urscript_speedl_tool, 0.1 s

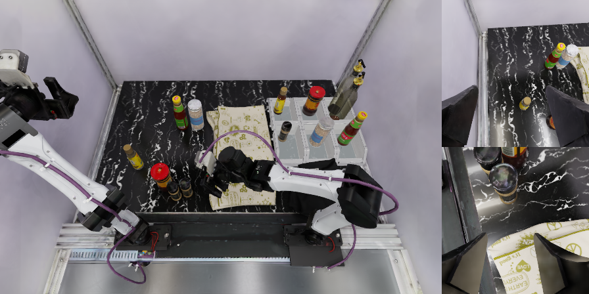R -55 817 344, -78 60 17, 23 2 97, 60. L -425 476 440, 9 30 95, 100 -1 -9, 86. Camera 951, -1 86 51, 100 1 0

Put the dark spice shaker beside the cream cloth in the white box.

speedl(in_tool([0.009, -0.013, 0.022, 0.04, 0.00, -0.03]), a=5) # right
rq_move(76) # right
speedl(in_tool([0.000, 0.000, 0.000, 0.00, 0.00, 0.00]), a=5) # left
rq_move(0) # left
